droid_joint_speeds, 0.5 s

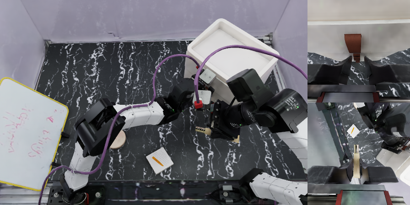R joints 36 60 83 -82 -23 -33, 124 -152 276, 16 59 -79, 97 -25 0, 21. L joints -55 120 81 22 -7 -2, 358 -179 124, 63 -71 -31, -75 -67 0, 44. Camera -180 0 950, 51 2 -86, 0 -100 -3

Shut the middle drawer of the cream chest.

[0.00, 0.00, 0.00, 0.00, 0.00, 0.00, 1.00, -0.01, -0.09, -0.13, 0.04, -0.01, 0.00, 0.51]
